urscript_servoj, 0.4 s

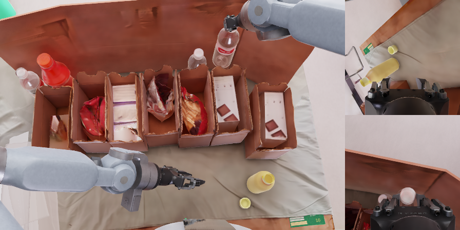R joints -128 -65 75 84 145 -24 29, 647 -109 376, 44 11 -89, 24 -97 0, 34. L joints -6 -41 96 -113 72 -2 7, 240 -19 180, 6 -71 -71, 41 66 -63, 55. Camera 119 50 1172, 31 1 -95, 2 -100 0
servoj([-2.2386, -1.1328, 1.3155, 1.4718, 2.5284, -0.4208, 0.5043]) # right
rq_move(171) # right
servoj([-0.1064, -0.7189, 1.6730, -1.9736, 1.2637, -0.0350, 0.1249]) # left
rq_move(119) # left

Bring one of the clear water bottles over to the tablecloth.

servoj([-2.1404, -1.0903, 1.3340, 1.5243, 2.5439, -0.4975, 0.5042]) # right
rq_move(255) # right
servoj([-0.0263, -0.6890, 1.5776, -1.9738, 0.8450, -0.0100, 0.1698]) # left
rq_move(117) # left
